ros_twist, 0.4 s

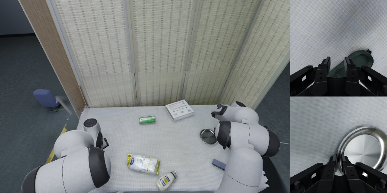R 572 -482 29, -6 20 -98, -31 93 20, 9. L 398 403 118, 0 11 -99, -66 75 8, 30. Camera -69 48 1106, 70 3 -71, 1 -100 -3

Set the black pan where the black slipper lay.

right_twist: {linear: {x: -0.003, y: -0.002, z: 0.045}, angular: {x: 0.30, y: 0.12, z: 0.00}}
right_gripper: {position: 0.000}
left_twist: {linear: {x: -0.001, y: 0.001, z: 0.000}, angular: {x: 0.00, y: 0.00, z: 0.00}}
left_gripper: {position: 0.030}
